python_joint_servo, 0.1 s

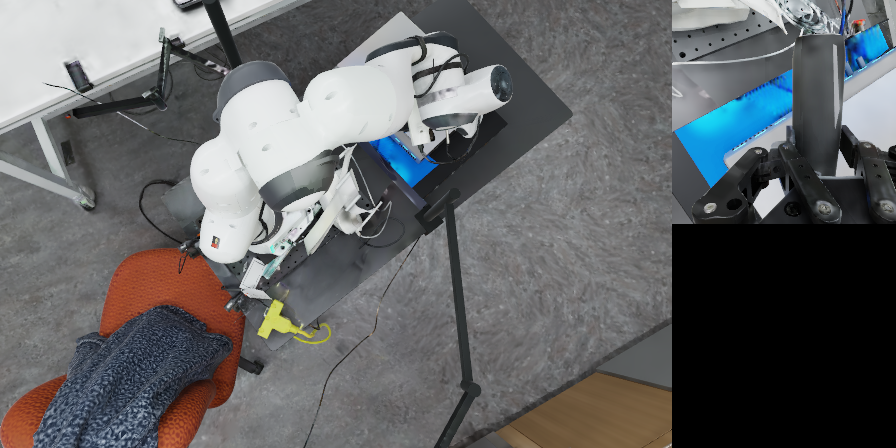R joints 129 10 38 -125 15 117 2, 481 -41 222, -18 39 -90, 42 86 29, 45. Camera 38 -298 1249, 12 15 -98, 78 -62 0
arm.servo_j([2.255, 0.177, 0.659, -2.183, 0.264, 2.042, 0.033])
arm.gripper.move(0.045)

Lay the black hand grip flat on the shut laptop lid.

arm.servo_j([2.401, 0.511, 0.641, -1.834, 0.129, 2.008, 0.219])
arm.gripper.move(0.005)
